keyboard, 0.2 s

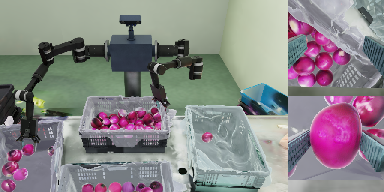R -736 1195 1140, -11 91 -41, -99 -10 3, 70. L 130 1052 1371, 24 97 3, 60 -12 -79, 82. Base. Camera 1321, 0 56 83, 100 0 0

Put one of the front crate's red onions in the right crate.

R> a1 f30 s6 x12 L> a41 f11 w2 i2 e2 l3 z2
